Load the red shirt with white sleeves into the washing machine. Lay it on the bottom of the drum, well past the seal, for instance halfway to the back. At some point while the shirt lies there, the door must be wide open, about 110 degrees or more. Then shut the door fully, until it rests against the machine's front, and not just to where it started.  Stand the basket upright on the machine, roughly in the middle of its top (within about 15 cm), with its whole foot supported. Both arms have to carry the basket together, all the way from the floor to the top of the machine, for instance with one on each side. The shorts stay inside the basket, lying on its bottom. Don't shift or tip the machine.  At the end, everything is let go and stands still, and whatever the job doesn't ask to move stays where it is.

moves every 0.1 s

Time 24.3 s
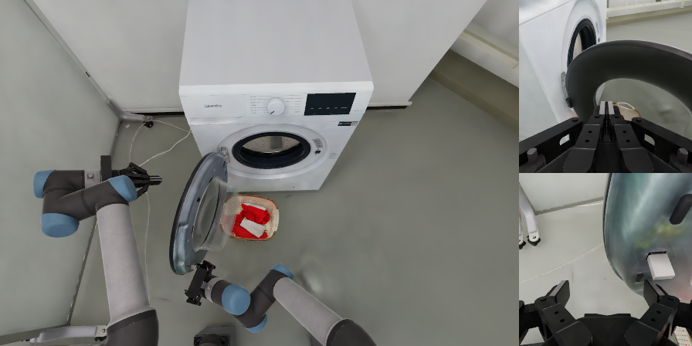C566 R439766259434572523533500594085 L420701332583550525529500404001

R484500504500501499500
R484500504
R488500503
R489500503
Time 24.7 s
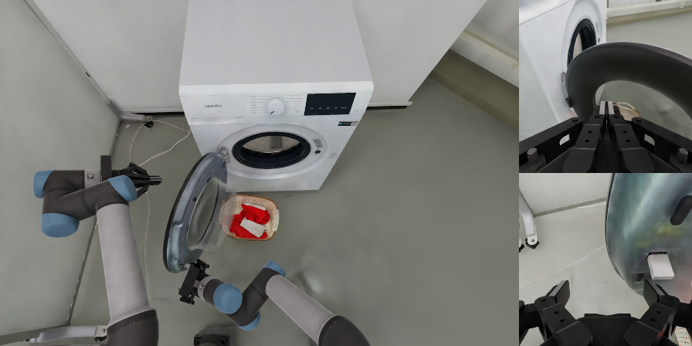C566 R434766260435572523534500594085 L420701332583550525529500404001

R488501504
R484501505
R484500505
R484500505
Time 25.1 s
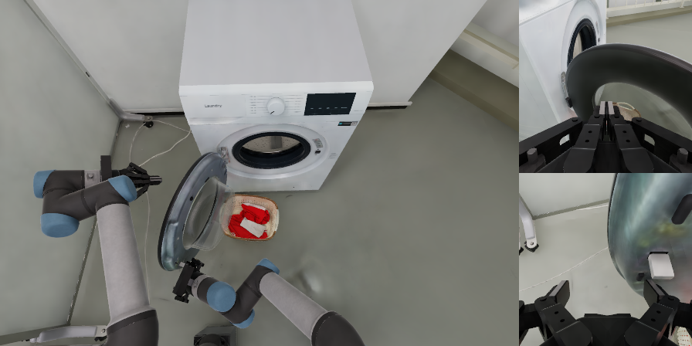C566 R428766261435572523534500594085 L420701332583550525529500404001

R484500506
R484501506
R489500504500501500500
R499496502
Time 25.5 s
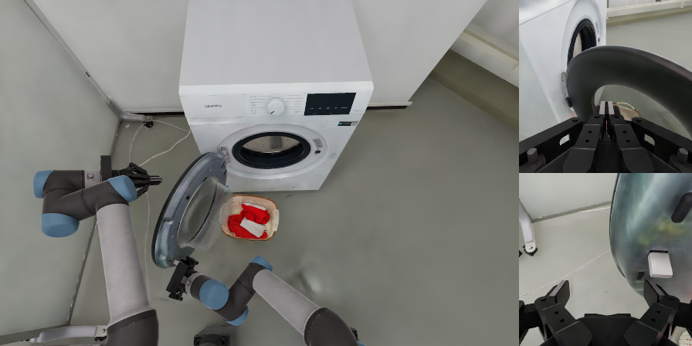C566 R424766263435572523534500594085 L420701332583550525529500404001

R507491500
R510487500
R511486500
R512486500
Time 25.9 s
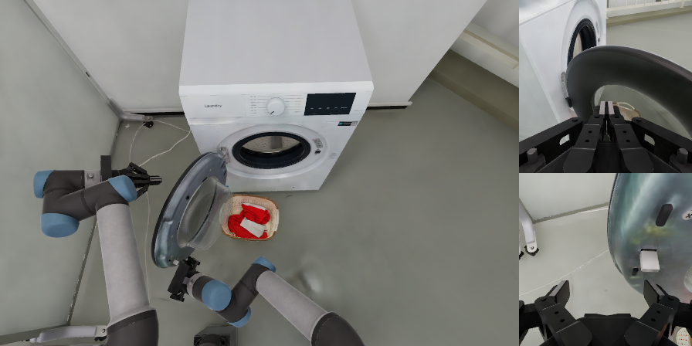C566 R427762262435572523534500594085 L420701332583550525529500404001

R512486500
R511487501
R510489501
R509490501500500500466
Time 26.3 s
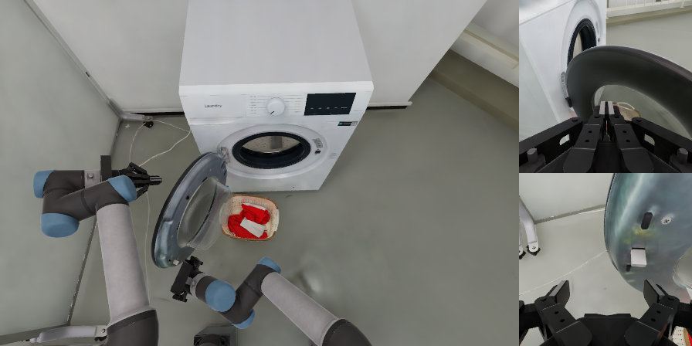C566 R430758262435572523534500594084 L420701332583550525529500404001

R509491501500500500466
R508491501500501500469
R508492501500501500485
R507492501
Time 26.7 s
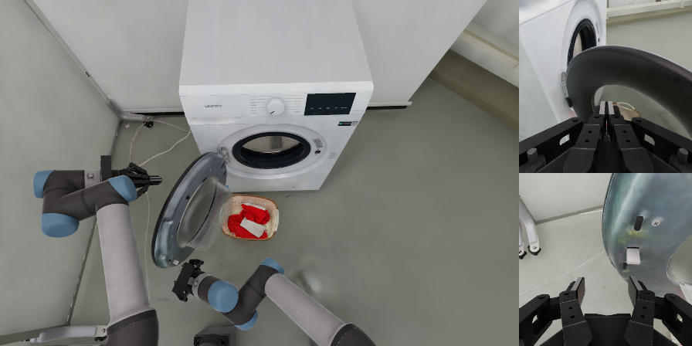C566 R432755262435572524534500594051 L420701332583550525529500404001

R507492501
R507493501
R506494501
R506495501
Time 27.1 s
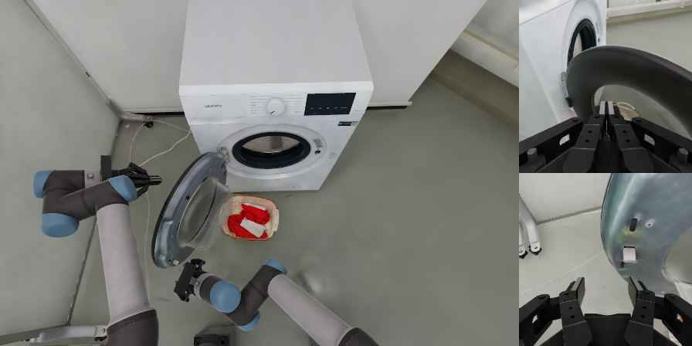C566 R434753262435572524534500594051 L420701332583550525529500404001

R505495501
R505495501
R504496501
R504496501
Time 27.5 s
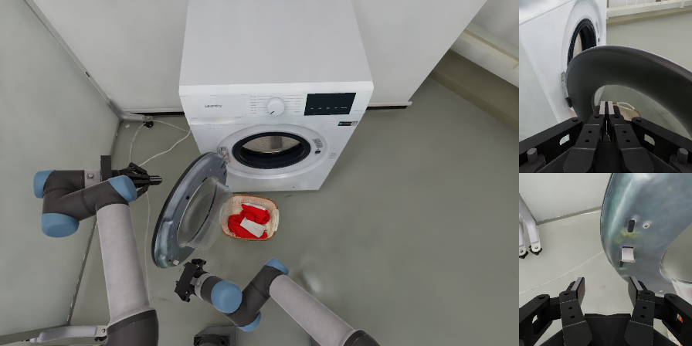C566 R435752262435572524534500594051 L420701332583550525529500404001

R504497501
R504496501
R504497501
R504497501
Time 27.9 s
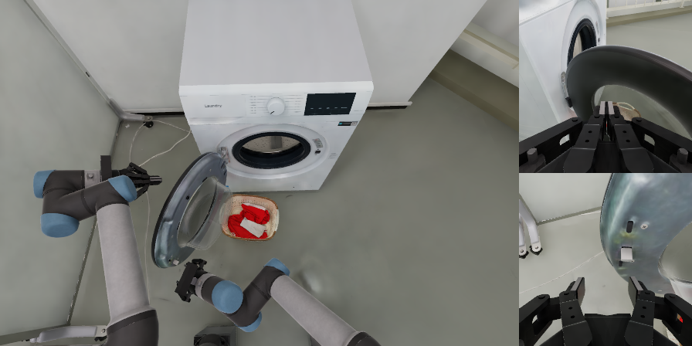C566 R436751262435572524534500594051 L420701332583550525529500404001

R504497501
R504497501
R504497501
R504497501
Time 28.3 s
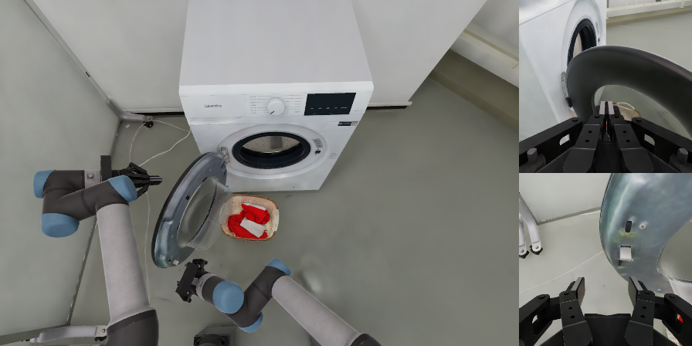C566 R436750262435572524534500594051 L420701332583550525529500404001

R504497501
R504497501
R504497501
R503498501
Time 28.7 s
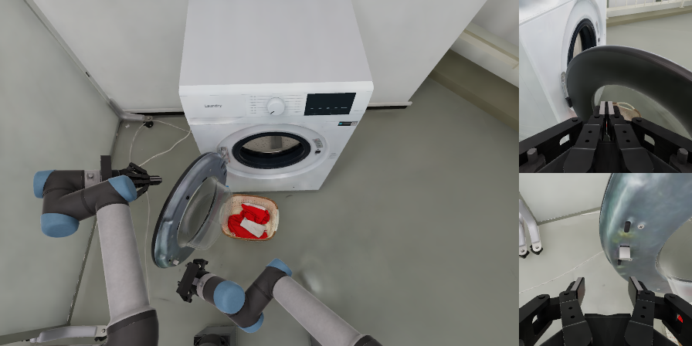C566 R437750262435572524534500594051 L420701332583550525529500404001

R502498502
R502499502
R502499502
R502499501
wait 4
R507515505501500497500
